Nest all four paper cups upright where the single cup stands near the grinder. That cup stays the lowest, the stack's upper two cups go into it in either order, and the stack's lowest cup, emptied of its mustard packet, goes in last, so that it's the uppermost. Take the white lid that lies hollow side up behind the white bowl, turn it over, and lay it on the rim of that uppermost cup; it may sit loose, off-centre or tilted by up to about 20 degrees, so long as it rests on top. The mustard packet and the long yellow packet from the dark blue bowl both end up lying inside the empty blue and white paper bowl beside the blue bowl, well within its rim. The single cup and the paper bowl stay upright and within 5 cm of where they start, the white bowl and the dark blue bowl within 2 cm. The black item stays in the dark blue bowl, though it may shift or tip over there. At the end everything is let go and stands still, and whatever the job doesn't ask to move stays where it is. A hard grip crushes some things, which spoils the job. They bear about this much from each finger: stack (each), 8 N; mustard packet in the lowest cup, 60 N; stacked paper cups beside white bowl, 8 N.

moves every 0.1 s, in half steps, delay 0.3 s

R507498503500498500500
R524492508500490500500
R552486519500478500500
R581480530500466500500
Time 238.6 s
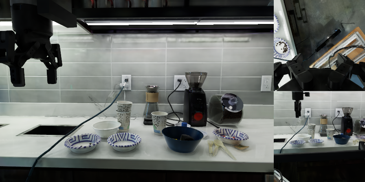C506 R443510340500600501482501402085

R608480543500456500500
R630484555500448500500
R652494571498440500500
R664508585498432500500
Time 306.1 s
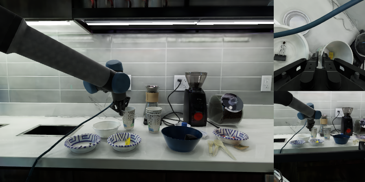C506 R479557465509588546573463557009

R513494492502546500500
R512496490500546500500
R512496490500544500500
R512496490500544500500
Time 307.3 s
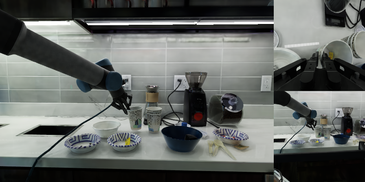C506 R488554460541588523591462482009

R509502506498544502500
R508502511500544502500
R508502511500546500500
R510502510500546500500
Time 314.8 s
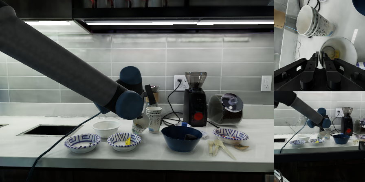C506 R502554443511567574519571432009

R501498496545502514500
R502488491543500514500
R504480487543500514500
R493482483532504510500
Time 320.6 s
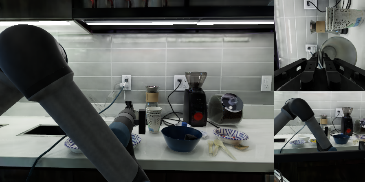C506 R493544434512493599500600507009

R510500522483492495500
R512502522483492495500
R515502526479490494500
R510500521485492495500
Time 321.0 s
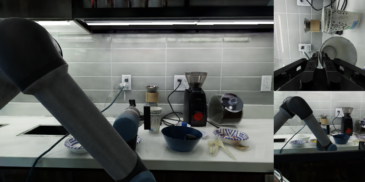C506 R497546438507506600503600494009

R510498521483492495500
R512500522483492495500
R515502528478490492500
R512500522484492493500
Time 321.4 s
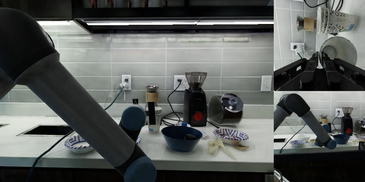C506 R500548441502517598506598483009

R502504520478496492500
R495512517472498489500
R491508516473498489500
R495508507471498487500
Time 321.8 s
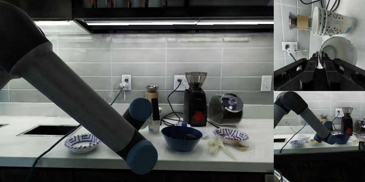C506 R502551445499529596509595471009

R496506503467500486500
R496502503456500482500
R497494507456500482500
R495486517460498483500
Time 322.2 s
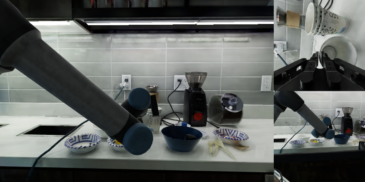C506 R502554446500546589515588455009

R491484526466498484500
R489484528473498489500
R489484528473500489500
R491484528471500487500
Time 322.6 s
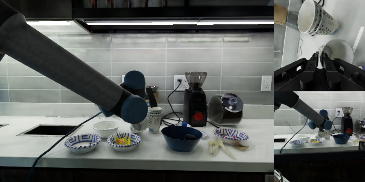C506 R502556448506568573523571433009

R489486528471500487500
R489490528472498489500
R489496530472498489500
R491496528472498489500
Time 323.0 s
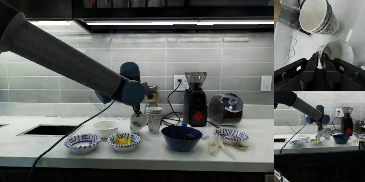C506 R500555452511579560528555422009

R489500528472500489500
R489502528470500489500
R489504528472500489500
R491506526472500489500
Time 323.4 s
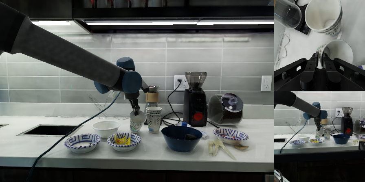C506 R499554457517588545531538413009

R489508527470500489500
R491508526472500491500
R491510526472500491500
R491512526470500489500
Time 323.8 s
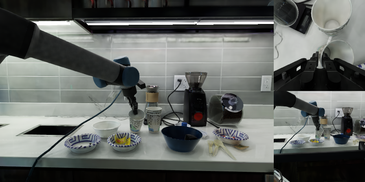C506 R497555461523593528533520408009

R491512526472500489500
R490512524470498489500
R490512524470500489500
R490510522472500489500
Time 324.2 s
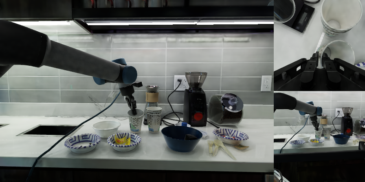C506 R496557466529595510534500406009

R496506509469500487500
R499500496465500486500
R503492485457500486500
R505484481457500486500
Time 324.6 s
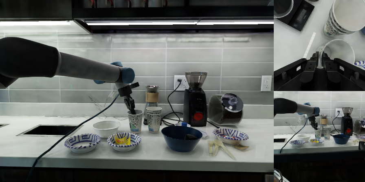C506 R495559469535593493533480408009

R502464487472494491500
R497448496489490494500
R494434503500486498500
R494428503502486500500
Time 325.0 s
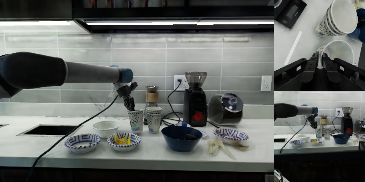C506 R496558466542586472531458415009

R494422503500484500500
R492420501502484500500
R494418501500486498500
R492418501502486498500
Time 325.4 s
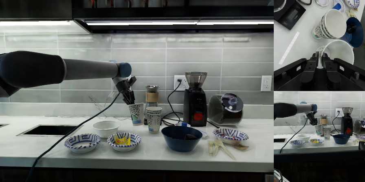C506 R496548466546584471537452420009

R494418501502486498500
R492420501502484500500
R494424501502486500500
R494426501500486500500
